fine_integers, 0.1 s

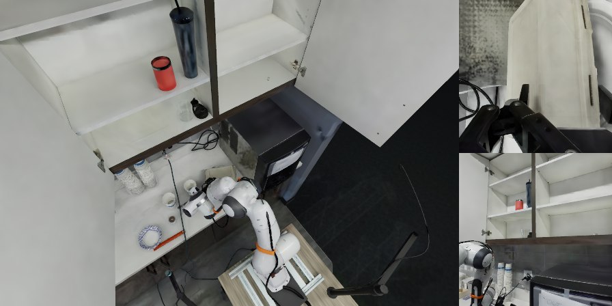R 620 0 79, 43 -81 -40, -47 18 -87, 70. Camera -36 291 1530, 47 -30 -83, -53 -85 0
61956,47,7911,-10234,23448,-16678,7012

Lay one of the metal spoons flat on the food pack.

61854,256,8131,-10231,23459,-16661,7004
